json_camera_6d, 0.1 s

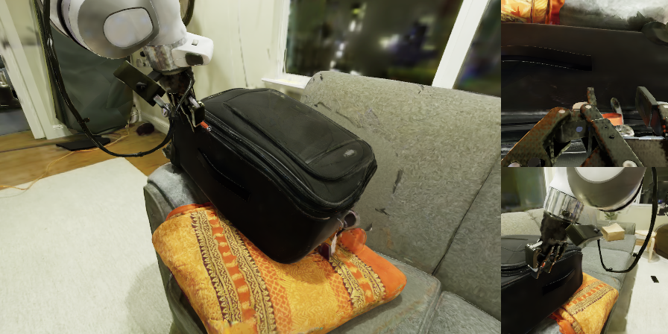R -150 -109 630, 5 62 78, -67 -56 49, 44. Camera 593, 4 -88 -47
{"arm": {"position": [-0.150, -0.109, 0.630], "rotation": [-0.739, 0.549, -0.389, -0.672, -0.558, 0.487], "gripper": 0.044}}

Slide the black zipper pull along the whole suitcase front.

{"arm": {"position": [-0.152, -0.110, 0.631], "rotation": [-0.737, 0.551, -0.391, -0.674, -0.559, 0.483], "gripper": 0.045}}
